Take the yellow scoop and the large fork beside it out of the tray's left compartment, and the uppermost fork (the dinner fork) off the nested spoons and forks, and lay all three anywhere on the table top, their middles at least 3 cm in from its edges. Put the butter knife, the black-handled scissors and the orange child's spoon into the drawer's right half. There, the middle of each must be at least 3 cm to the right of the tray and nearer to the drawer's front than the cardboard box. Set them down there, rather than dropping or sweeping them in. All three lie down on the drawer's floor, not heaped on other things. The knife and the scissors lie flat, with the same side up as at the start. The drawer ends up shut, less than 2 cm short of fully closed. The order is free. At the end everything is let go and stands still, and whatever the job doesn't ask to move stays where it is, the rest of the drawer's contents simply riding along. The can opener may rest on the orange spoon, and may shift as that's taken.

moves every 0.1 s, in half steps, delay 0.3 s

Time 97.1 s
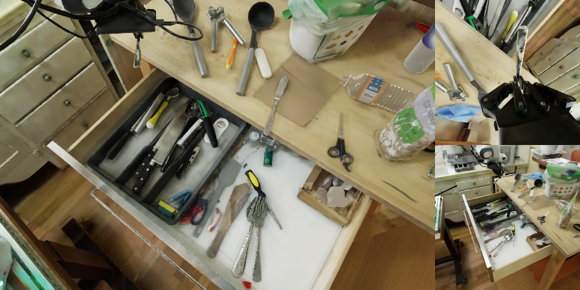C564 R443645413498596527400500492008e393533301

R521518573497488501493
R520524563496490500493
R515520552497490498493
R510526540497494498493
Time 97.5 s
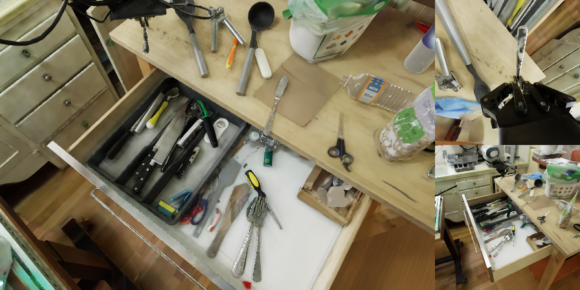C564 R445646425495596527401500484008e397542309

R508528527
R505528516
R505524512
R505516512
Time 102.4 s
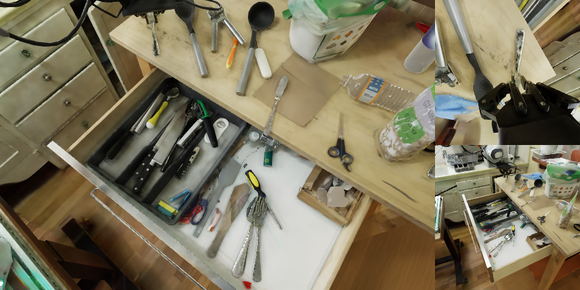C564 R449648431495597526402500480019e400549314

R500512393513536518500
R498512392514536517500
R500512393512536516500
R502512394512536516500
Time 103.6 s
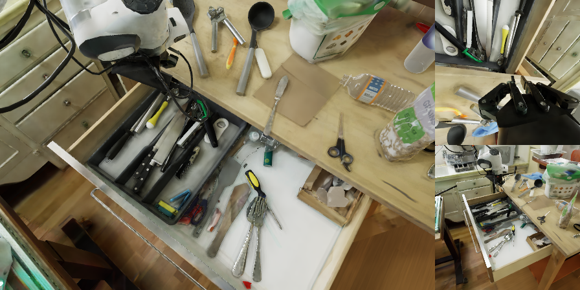C564 R454654393484590541406473523019e400531291

R510604478506522506500
R512606486506520506500
R513582493504516505500
R515574497505516503500
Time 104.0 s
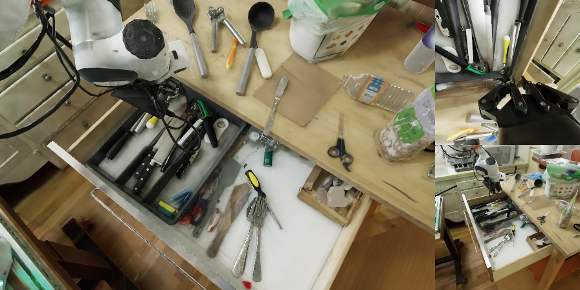C564 R454666383484588546411467532019e405533290

R518564501505516503500
R520558504506516501500
R520552504506514501500
R522548505504512500500
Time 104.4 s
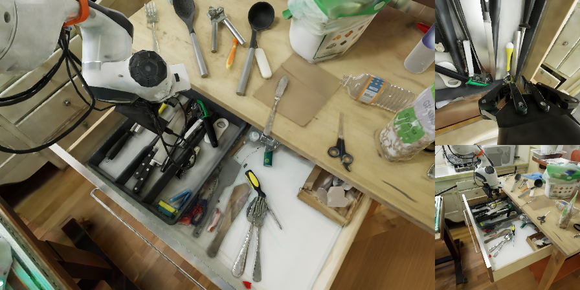C564 R453677381484587547414464537019e410538291

R522544505504512500500
R522540505504512500500
R520536504504510500500
R519534503504510500500
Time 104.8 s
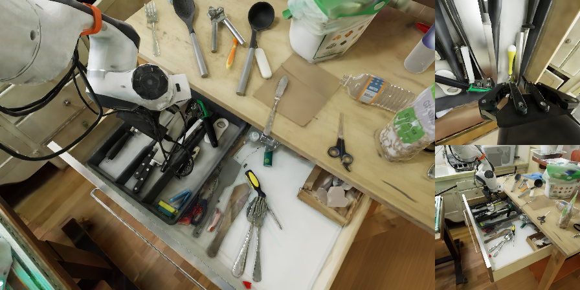C564 R453683380484586549416462539019e415543291

R520534502503510499500
R520534502503512499500
R519528503503510499500
R518522505503510499500
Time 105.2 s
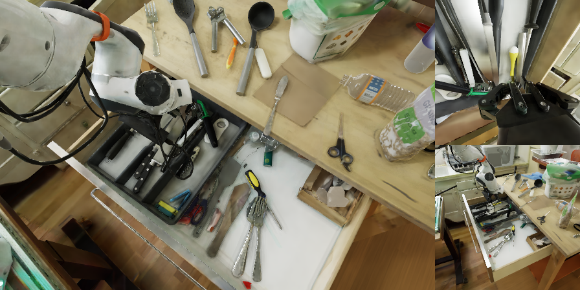C564 R453687380484585550417461540019e417545291

R519518503503508499500
R519514503502508497500
R519514503502508497500
R517514503501508498500
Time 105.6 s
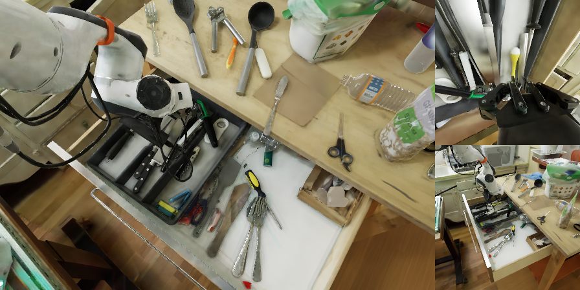C564 R453689380484585550418460541019e418547292

R512514502503506499500
R511512501
R506506501
R503502502
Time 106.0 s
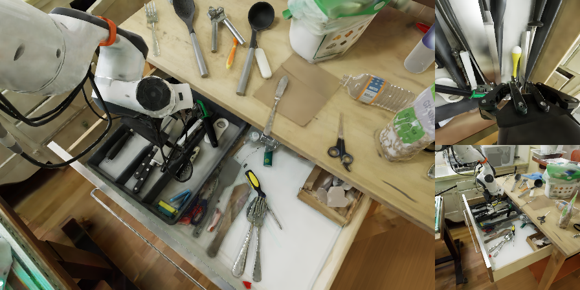C564 R454690380486585551418461543019e419548292

hold
R497496501
R497496501
R497498498
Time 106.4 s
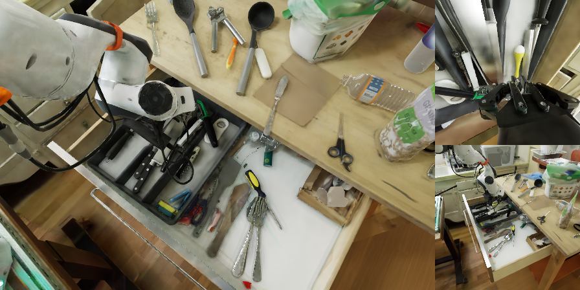C564 R456691380486585552419460544019e421549291

R497498496
R499498497
R499498497
R499498497
R499498497
R499498497
R499498497
R499498497
R499498497
R499498497
R499498497
R500512509
R500528521
R499536527
R500546532
R500548530
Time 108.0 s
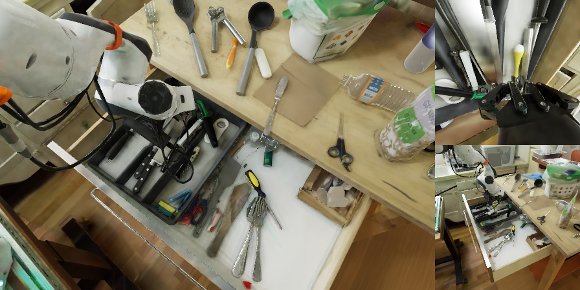C564 R455691381486584552419460543019e421550292

R497548526
R496540523
R495530522
R498528520
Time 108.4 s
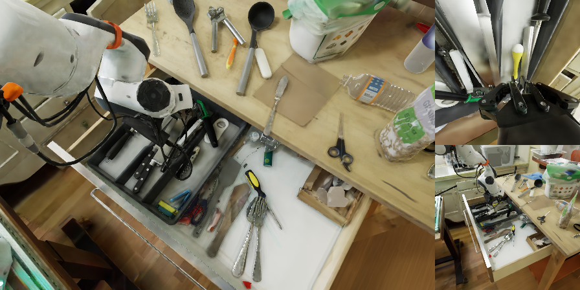C564 R453694384486585551418461543019e421552294

R502530517
R506530515
R509532512
R514526512
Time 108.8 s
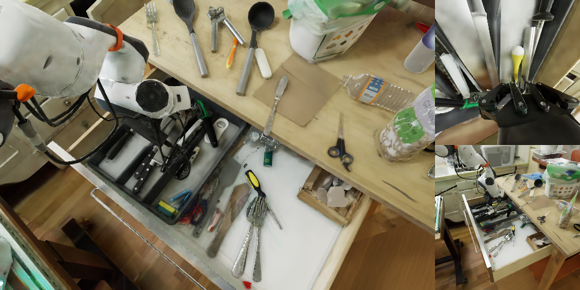C564 R452697385486585550418462543019e422554295

R517522510
R522518505
R524518502
R526516498
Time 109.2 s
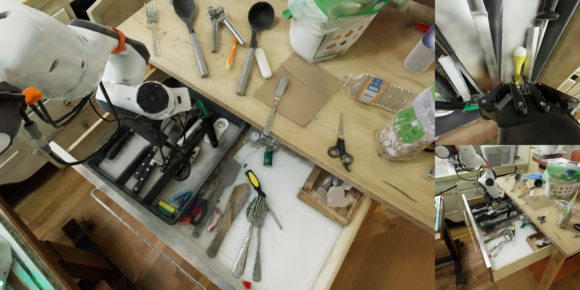C564 R452699385487585550418462543019e423556296

R524516497
R518516501
R511516504
R504508509
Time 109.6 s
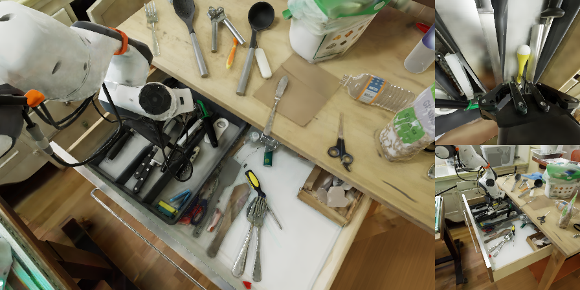C564 R455699384488585551419462544019e423556296

R499500511
R493498512
R489498512
R486496513
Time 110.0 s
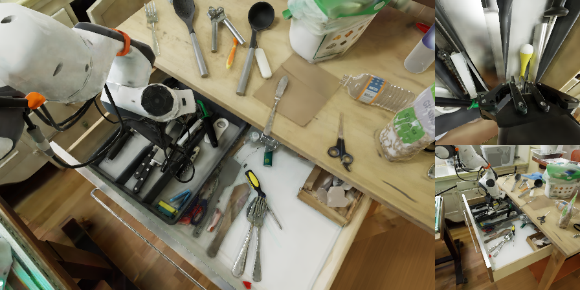C564 R456699384488585551419462545019e423557295

R486498513
R488498509
R492500507
R493500505
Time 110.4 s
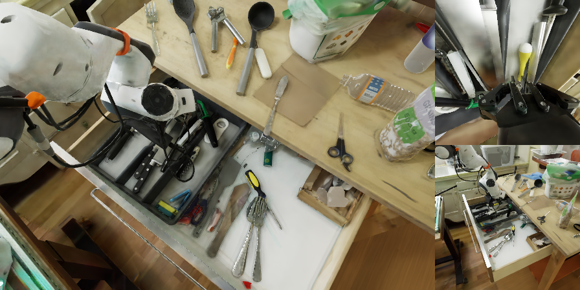C564 R456699385488585551419462544019e423557295

R493500505
R493500505
R493500505
R494500503
R497502501
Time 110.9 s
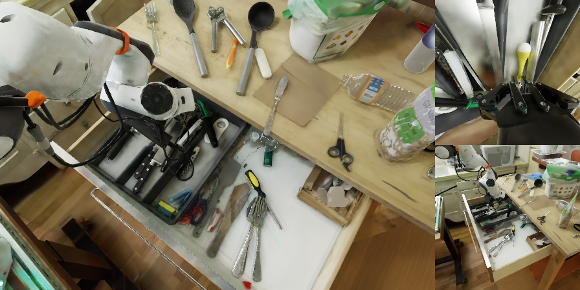C564 R455699385487585551419462544019e423557296

hold
hold
hold
hold
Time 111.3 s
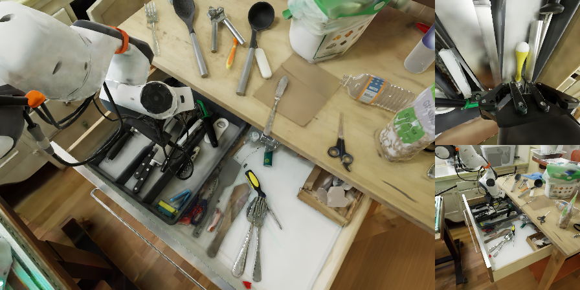C564 R454699386487585552418461543019e423557296

hold
hold
hold
hold
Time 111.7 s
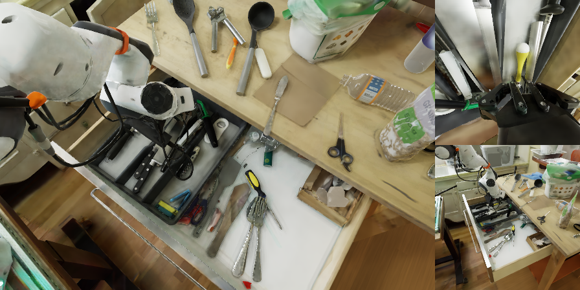C564 R454699386487585551419461543019e423557296

hold
R494500503
R487500507
R483500509
R482500508
R486500504
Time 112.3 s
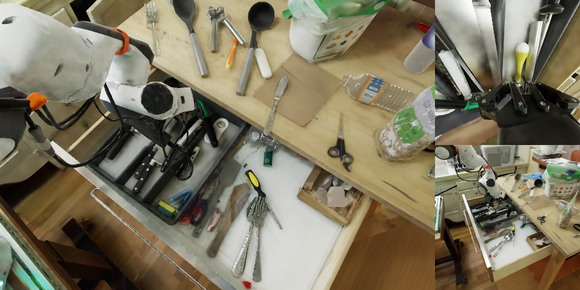C564 R454699386486585552419461543019e423557295

R491502500
R491502500
R491506500
R491512500
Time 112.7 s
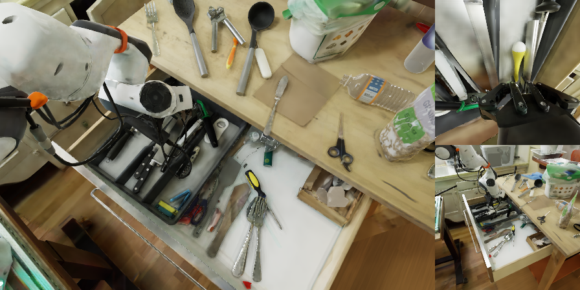C564 R453698387486584552419460543019e423557296

R491516500
R491520500
R491522500
R493522501
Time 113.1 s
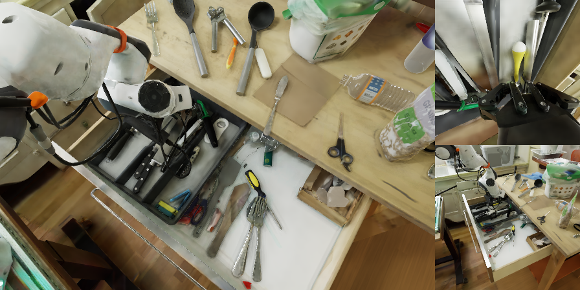C564 R453699387487584552419461543019e423557296

R494518503
R494512506
R498508508
R497504510
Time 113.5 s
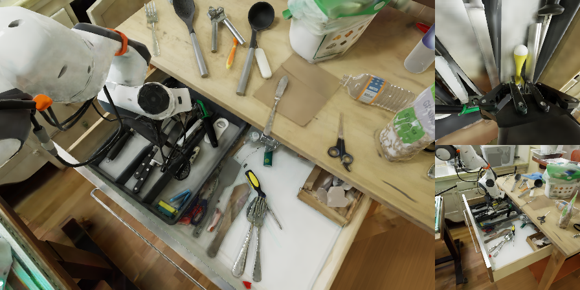C564 R452701386487585551419461544018e424558296

R497504510
R497504510
R498504508
R498504508
R498504508
R498504508
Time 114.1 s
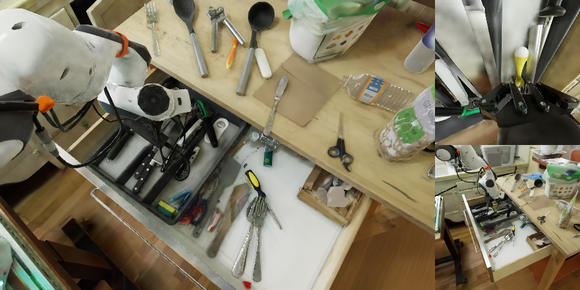C564 R452701386487585551419461544018e424559296

R501506507
R502506505
R502508505
R502508505
R502506505
R502506505500498500482
R502506505500498500482
R503508504500498500484
R506510501500500500489
R506510501500500500489
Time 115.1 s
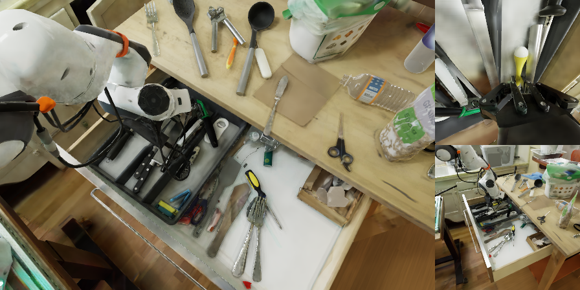C564 R452701387486585551419461544014e424559296

R506508501500500500489
R506508501
R506508501
R506508501
R506508501
R506508501
R506508501
R506508501
R506508501
R506508501
R506508501
R506508501
R506508501
R510500494
R512492486
R514476478
R516460470
R515440460
R511420451
R491408438
R473402425498496499490
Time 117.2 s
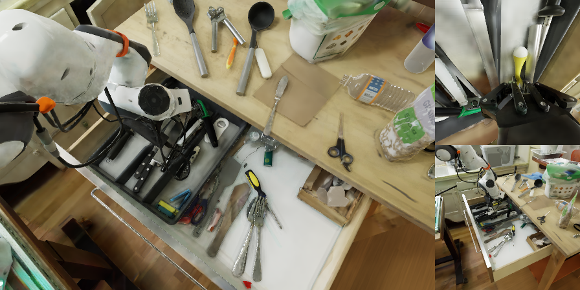C564 R452701387486585551419460543012e424559296

R453408415
R442414406497494498490
R439412407497494498490
R442408411495494497490
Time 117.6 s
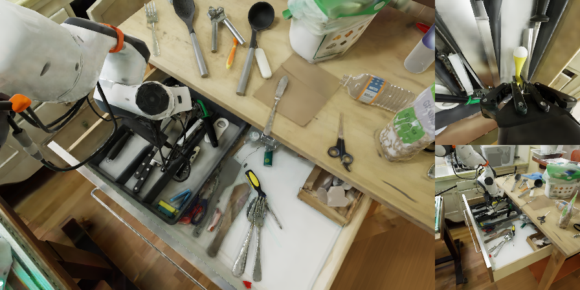C564 R453694383486584553419460543012e423553292

R452396425495488493490
R461388437496480491490
R472380455495476488490
R481378464495474488490
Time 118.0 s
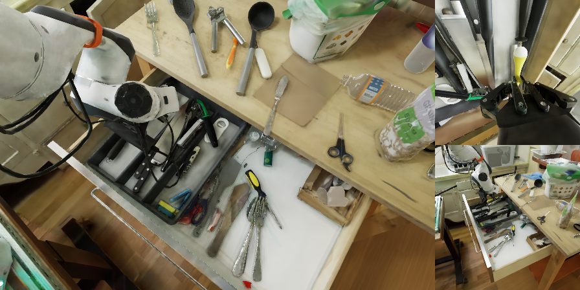C564 R445683375485584552418460541012e416541285

R489380471492476489490
R493384476491478491490
R500390484490478490490
R502396492491478488490
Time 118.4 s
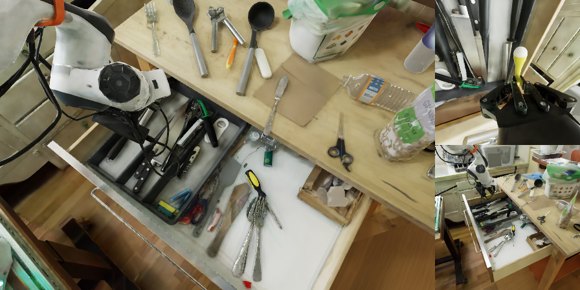C564 R441671374482584552413463531012e407531282

R510404510491478488490
R518412529492478489490
R528428545493480492490
R535444556495482493490
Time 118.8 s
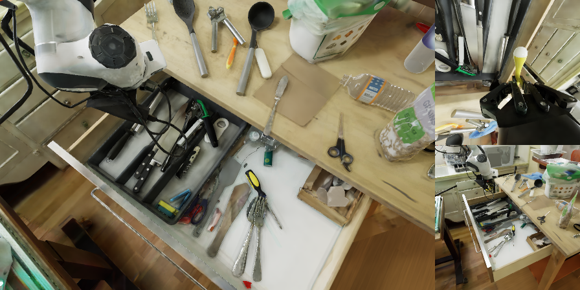C564 R440656376480585548407467519012e396524279

R542464564494484494490
R546480574496484495490
R549494580495486497490
R552502584495486497490
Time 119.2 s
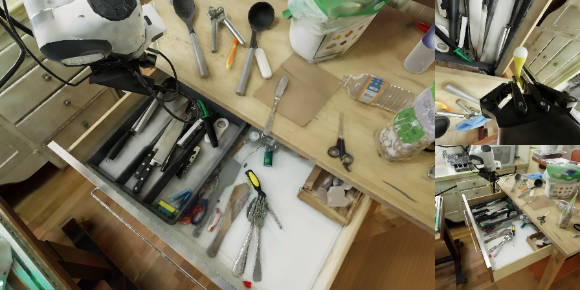C564 R441645384479587544404473507012e393523280

R554504585495486497490
R554502587495486497490
R554500587496488495490
R556498588496488495490
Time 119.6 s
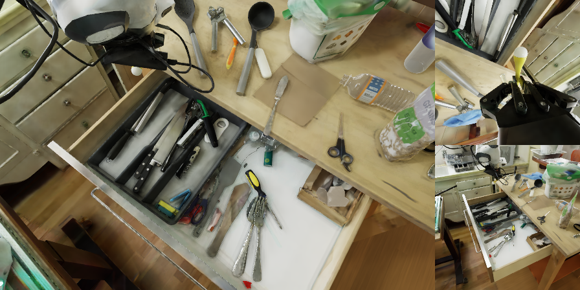C564 R446642397478588541403477496012e400529286

R556498588494486494490
R558496589494486494490
R556506584494488494490
R553512573494490494490
